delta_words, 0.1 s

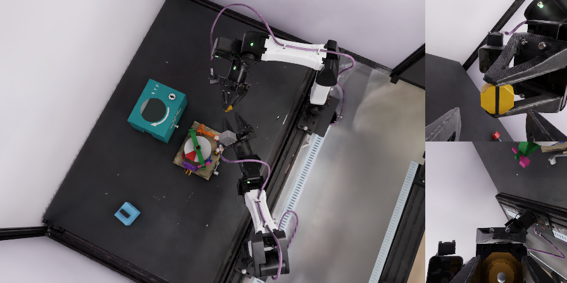R 56 1091 367, -28 49 -82, 59 77 26, 25. L 67 1099 326, -33 -7 94, 74 -64 21, 44. Camera 1369, 0 98 22, 100 0 0

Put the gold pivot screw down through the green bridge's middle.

R right 0 close 25 L left 3 up 4 away 11 tipaway 0 open 1
